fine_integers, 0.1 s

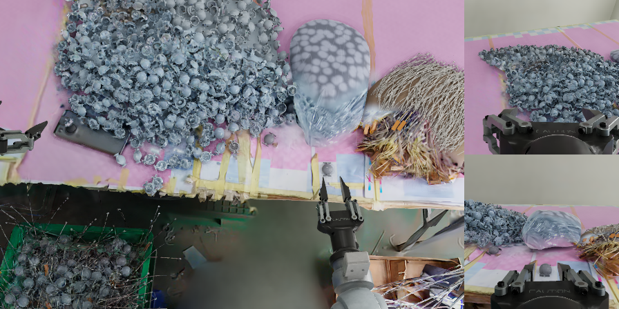R 504 -152 31, 96 12 -26, 12 -99 0, 36. L 533 448 233, 74 -31 -60, -36 -93 3, 101. Camera 121 38 1156, 36 2 -93, 6 -100 0
50357,-15192,3090,-24302,-1430,-18665,3610,53337,44845,23280,26042,-4712,12965,10100

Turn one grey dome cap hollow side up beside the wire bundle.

50870,-14981,2527,-24280,-1426,-18645,3598,53337,44845,23280,26042,-4712,12965,10100
